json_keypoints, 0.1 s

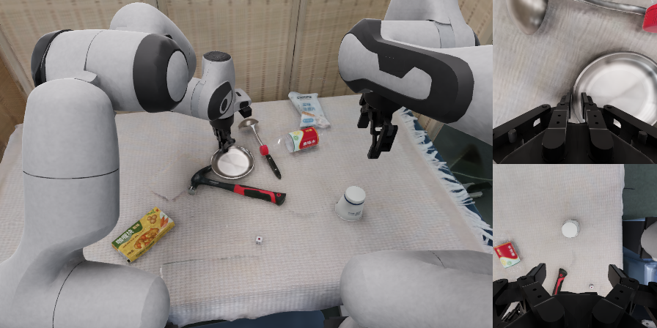R 333 -256 311, 0 1 -100, -100 2 0, 85. L 599 66 26, 1 0 -100, -89 -46 0, 14. Camera -184 25 835, 66 -3 -75, -3 -100 1
{"right": {"points": [333.1, -256.1, 430.8, 385.8, -256.4, 310.8, 280.9, -254.6, 310.7]}, "left": {"points": [597.9, 66.5, 146.4, 583.7, 58.2, 26.4, 613.6, 73.8, 26.5]}}

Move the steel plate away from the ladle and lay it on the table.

{"left": {"points": [602.3, 64.5, 150.5, 589.8, 57.4, 30.9, 607.8, 66.8, 30.2]}}
